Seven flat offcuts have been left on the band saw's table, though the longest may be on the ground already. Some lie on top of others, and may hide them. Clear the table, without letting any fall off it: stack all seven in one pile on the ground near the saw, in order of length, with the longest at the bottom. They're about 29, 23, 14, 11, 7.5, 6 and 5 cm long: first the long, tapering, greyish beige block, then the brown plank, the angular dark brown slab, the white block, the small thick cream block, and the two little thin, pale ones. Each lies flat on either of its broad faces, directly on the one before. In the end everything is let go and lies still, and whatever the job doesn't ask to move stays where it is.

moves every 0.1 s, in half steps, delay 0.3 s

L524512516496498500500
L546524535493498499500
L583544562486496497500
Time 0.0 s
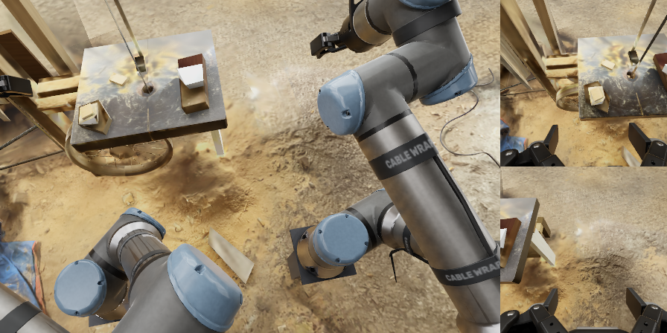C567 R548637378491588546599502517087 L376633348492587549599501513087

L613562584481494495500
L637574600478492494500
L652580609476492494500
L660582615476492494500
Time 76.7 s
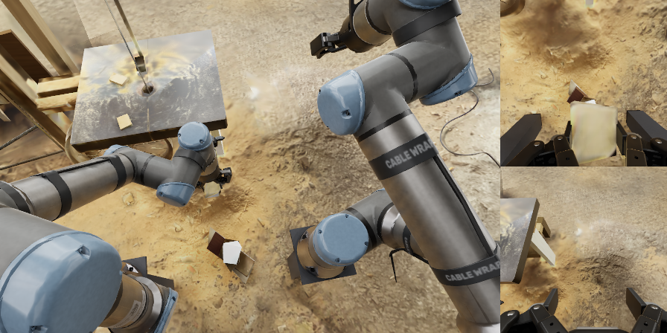C567 R548637378491588546599502517087 L468741331502600495599499516053

L524712389505494507490
L523714390503494507490
L523714390503492507490
L523714390502492506490
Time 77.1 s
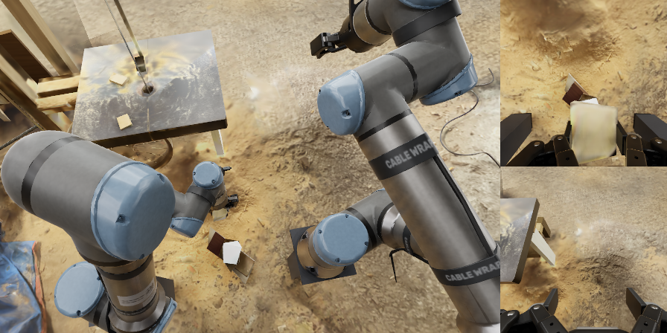C567 R548637378491588546599502517087 L472767318501600497598500519053

L523714392504492505490
L521696401504494505490
L518678411504494505490
L511628435
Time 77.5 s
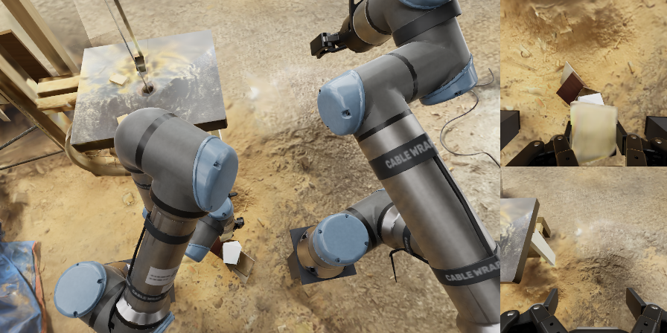C567 R548637378491588546599502517087 L475793306498600498598502522053

L504584457
L500546474
L499524486
L499512492
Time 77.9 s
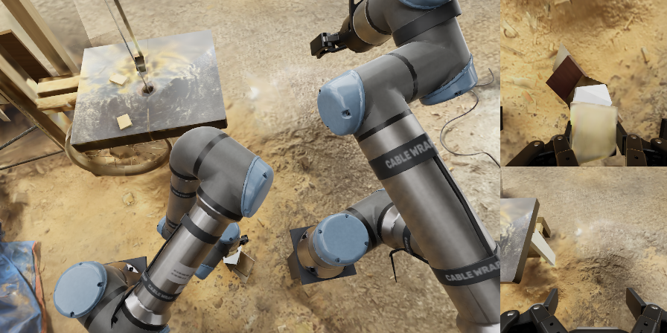C567 R548637378491588546599502517087 L478814295496600500597504525053

L499506496
L499504498
hold
hold
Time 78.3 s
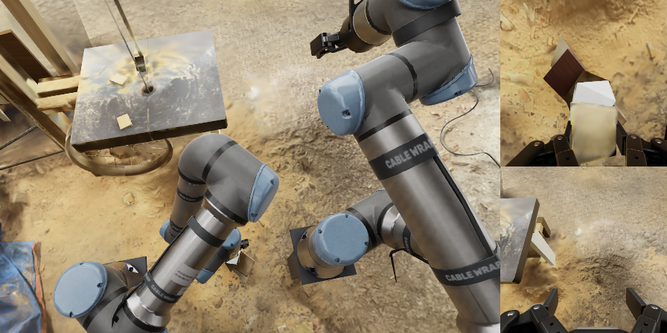C567 R548637378491588546599502517087 L478818293496600500597504525053

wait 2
L501524502
L501550502
L501564502
L498572501
L498562501
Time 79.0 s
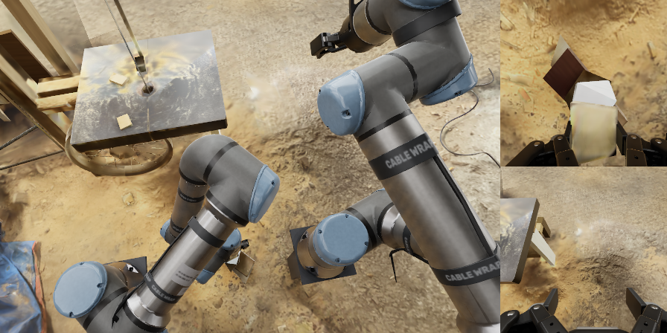C567 R548637378491588546599502517087 L478819293496600500597504525053

L498552501
L498536501
L498522501
L498514501500500500518
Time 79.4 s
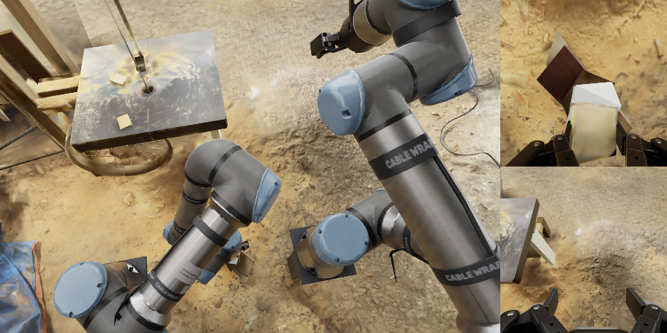C567 R548637378491588546599502517087 L478827293496600500597504525053

L498508501500500500518
L500504500500500500518
L501502502500498500518
L501500502500498500518
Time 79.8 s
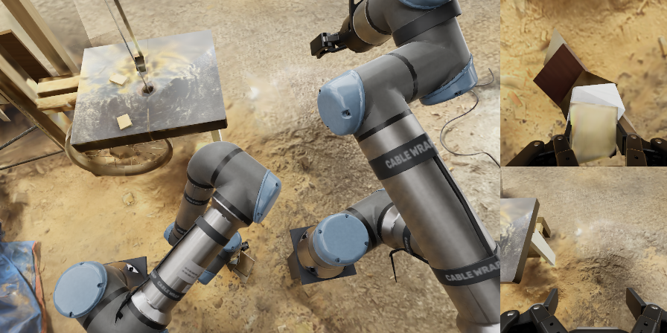C567 R548637378491588546599502517087 L478830293496600500597504525053

L500500500500498500506
hold
hold
hold
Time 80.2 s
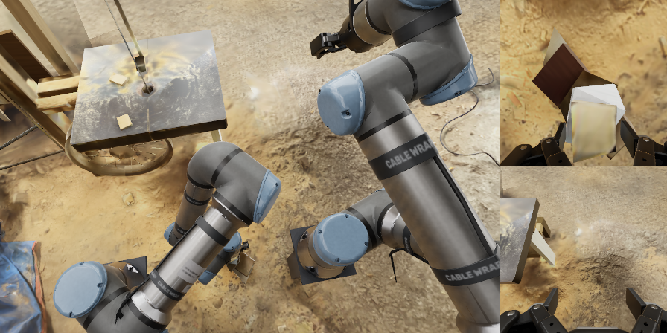C567 R548637378491588546599502517087 L478831293496600500597504525071

L502468499
L502436499
L501398504
L503372507
L496346523500494500486
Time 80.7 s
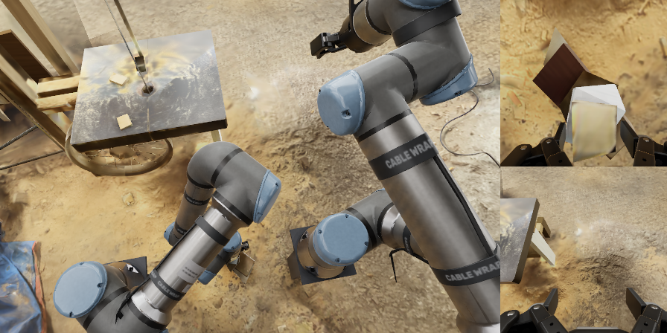C567 R548637378491588546599502517087 L478830293496600500597504526071

L489328537500488500486
L477314556499480498486
L471304572499476498490
L465298581499472498491
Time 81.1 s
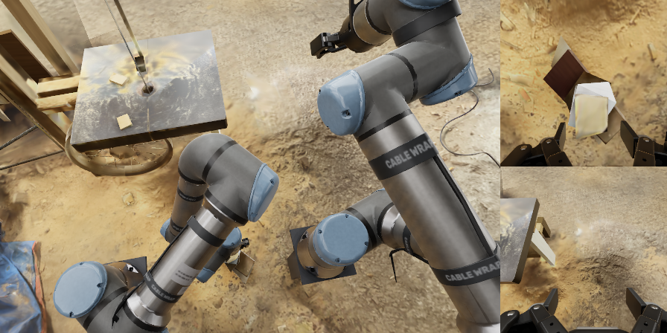C567 R548637378491588546599502517087 L478816294495600500596505527071

L461296587499470498500
L460294589499470498500
L458294590499468498500
L458292590499468498500
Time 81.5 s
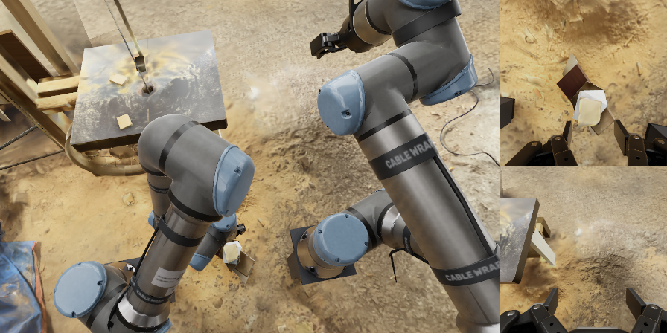C567 R548637378491588546599502517087 L475793303496600499593504536057

L458292590499468498500
L459290592499468498500
L459290592499468498500
L459290592499468498500
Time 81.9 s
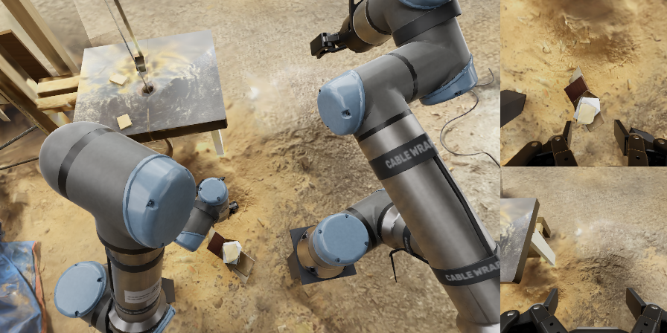C567 R548637378491588546599502517087 L470768314497600498588504548057

L457290592499470498500
L449292594499470498500
L443292594499470498500
L426300594499468498500
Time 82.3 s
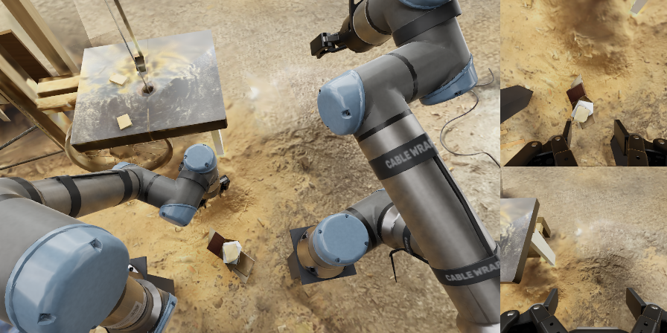C567 R548637378491588546599502517087 L465743325497600497581504559057

L411308594499466498500
L384326592499464498500
L363340589499464498500
L338368584499464498500
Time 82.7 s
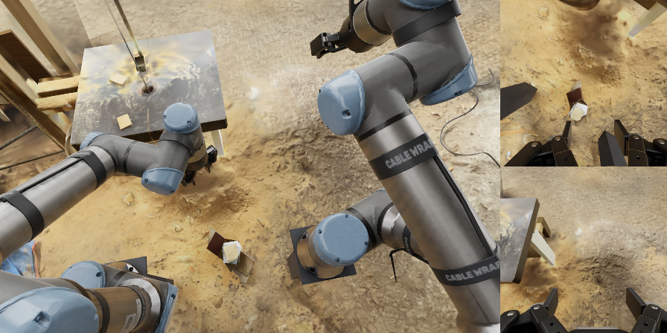C567 R548637378491588546599502517087 L459719337498600496572504569057

L321390580499464498500
L311414587499464498500
L308432596499464498500
L318452620499472498500
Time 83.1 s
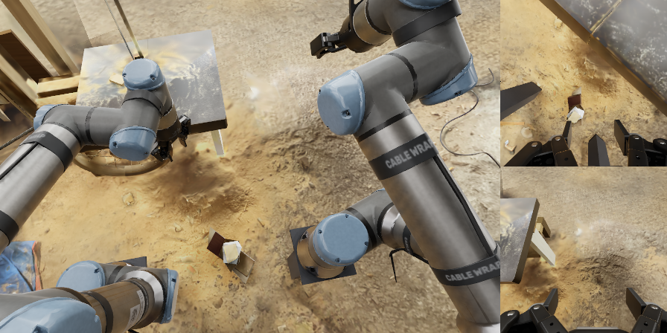C567 R548637378491588546599502517087 L443700348500600495561504579057

L328468640499478498500
L351486665499486498500
L371500683499492498500
L392514698
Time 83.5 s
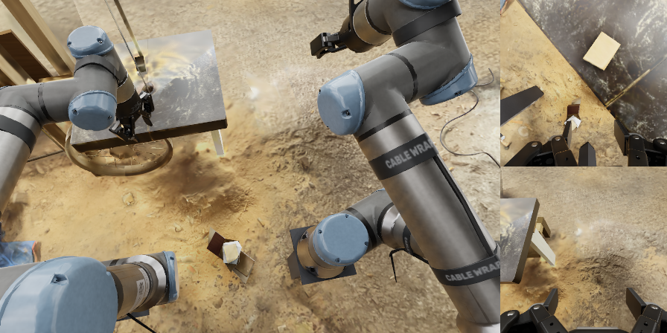C567 R548637378491588546599502517087 L421691360501600495549504587057

L408524707
L417530712
L423532716
L434532696
